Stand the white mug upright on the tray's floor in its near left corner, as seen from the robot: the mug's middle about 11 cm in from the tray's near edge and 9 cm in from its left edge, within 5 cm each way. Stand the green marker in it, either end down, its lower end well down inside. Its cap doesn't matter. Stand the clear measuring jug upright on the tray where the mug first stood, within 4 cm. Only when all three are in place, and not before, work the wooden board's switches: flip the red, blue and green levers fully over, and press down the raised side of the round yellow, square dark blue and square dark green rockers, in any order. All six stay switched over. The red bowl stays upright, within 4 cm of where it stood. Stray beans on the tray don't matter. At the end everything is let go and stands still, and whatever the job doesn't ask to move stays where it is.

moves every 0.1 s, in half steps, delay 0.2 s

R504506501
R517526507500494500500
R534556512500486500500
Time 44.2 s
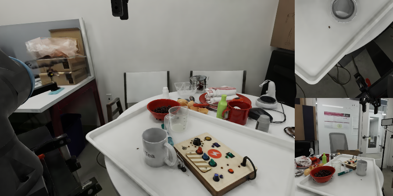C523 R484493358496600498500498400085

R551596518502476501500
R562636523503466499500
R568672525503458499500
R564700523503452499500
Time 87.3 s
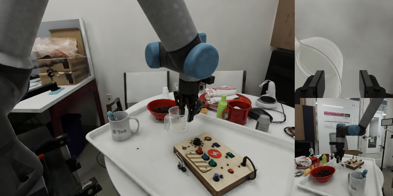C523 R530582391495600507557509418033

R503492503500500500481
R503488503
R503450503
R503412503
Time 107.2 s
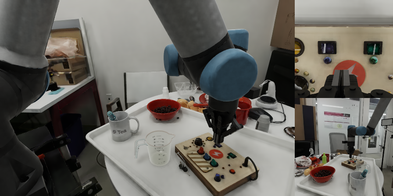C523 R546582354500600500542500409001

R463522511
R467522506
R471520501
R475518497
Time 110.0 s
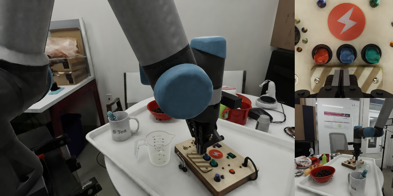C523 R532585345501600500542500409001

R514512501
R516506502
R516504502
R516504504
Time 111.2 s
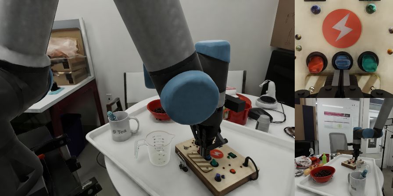C523 R534587345500600500542500409001

R504500467
R509500467
R510498465
R515500474
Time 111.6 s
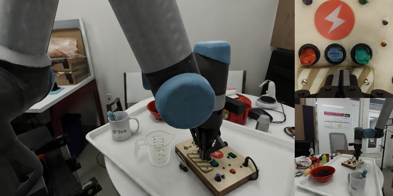C523 R533587342500600500542500409001

R521500480
R522500489
R521500496
R520502499
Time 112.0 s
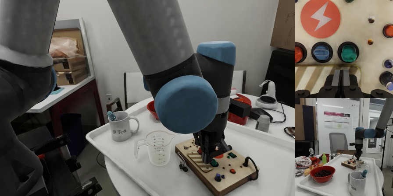C523 R535587339500600500542500409001

R517502500
R516502502
R516502504
R512502503
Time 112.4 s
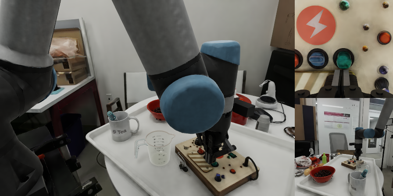C523 R537586339501600500542500409001

R509502504
R502494501
R494484498
R496450509500502500540
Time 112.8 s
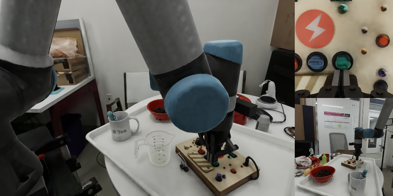C523 R538586339501600500542500409001

R500414522500502500540
R512382546500502500540
R524358568500500500540
R524384559500500500540
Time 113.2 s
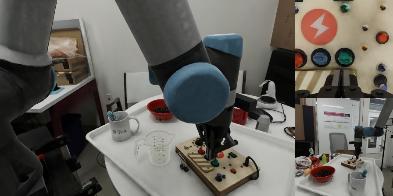C523 R537580341500600500541500409016

R521416545500500500540
R513450527500500500540
R509472514500500500540
R506486507500500500530
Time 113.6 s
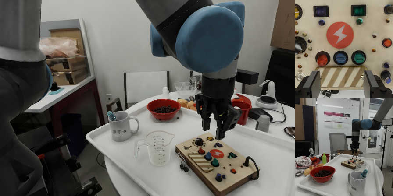C523 R540567347500600500541500409055

R506492502501500498515
R506494502
R504498500
hold
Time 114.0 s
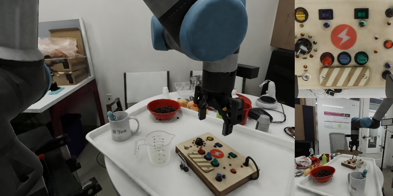C523 R540566348500600500541500409085

hold
hold
hold
hold
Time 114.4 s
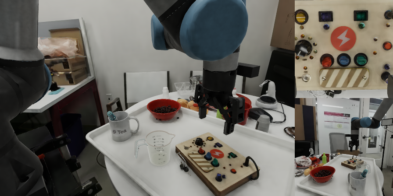C523 R541565348501600500541500409085

hold
R496502499
R496502499
R492512493499500502460
R491522486499500502460
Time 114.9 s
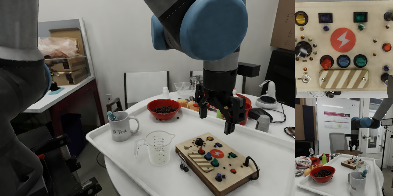C523 R541565348501600500542500409085

R490524483499500502460
R489530478
R488534476500500500460
R489532478500500500460
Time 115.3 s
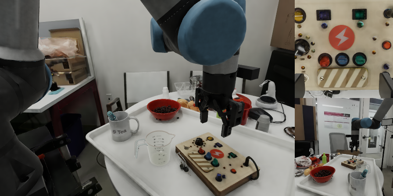C523 R540567347500600500542500409055

R488534476500498500460
R488536476500498500460
R489534478499498502469
R487536478499498502484
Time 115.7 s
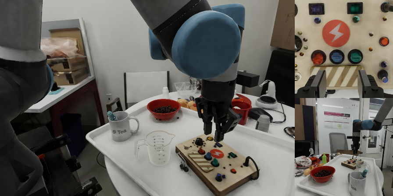C523 R539571344501600500542500409016

R488536476499500502494
R487534478
R488534476
R486536475
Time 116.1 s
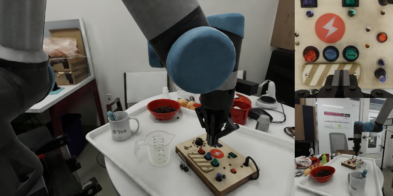C523 R538575341500600500542500409001

R487532478
R491538484
R494542489
R497546492
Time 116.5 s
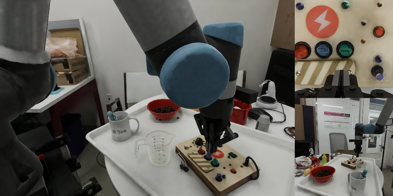C523 R536579339500600500542500409001

R498546495
R504540500
R509532504
R513522505
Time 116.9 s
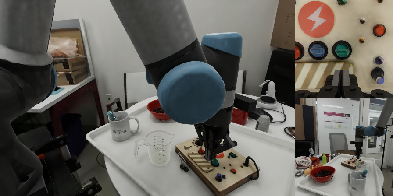C523 R536584338500600500542500409001

R515512506
R516506509
R516502509
R516502509
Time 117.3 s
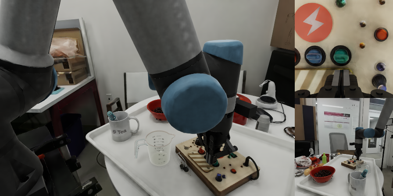C523 R537586338500600500542500409001

R516502509
R512502507
R509500506
R501492503
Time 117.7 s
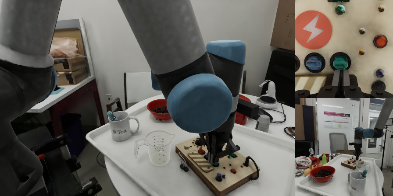C523 R539586339500600500542500409001

R492484499
R493448512500498500540
R497414525500498500540
R510380549500498500540
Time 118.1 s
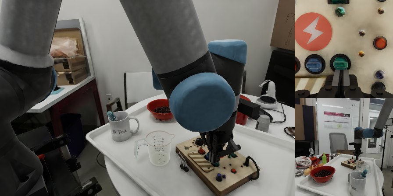C523 R539585339500600500542500409001

R523358572500498500540
R522382563499498497540
R519414549499500497540
R512446530499500497540
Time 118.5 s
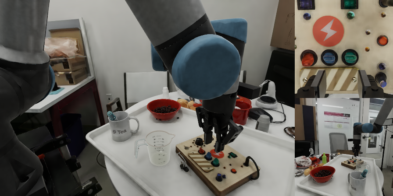C523 R540572344499600500542500409041

R508470518501500498540
R504484510500500500530
R504490506500500500515
R503494503
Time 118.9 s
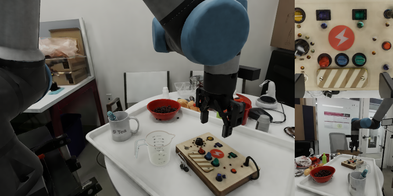C523 R541566348500600500542500409081

R503496503
hold
hold
hold
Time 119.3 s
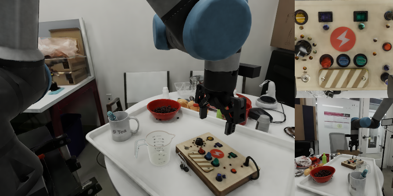C523 R541565348500600500542500409085

hold
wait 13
R493510495500500500460
R488520493500500500460
R488522493500500500460
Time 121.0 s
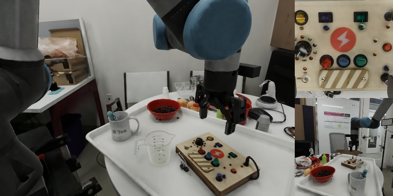C523 R541566348500600500542500409085

R484528491
R482532491501500498460
R483528493501500498460
R481532493501498498460
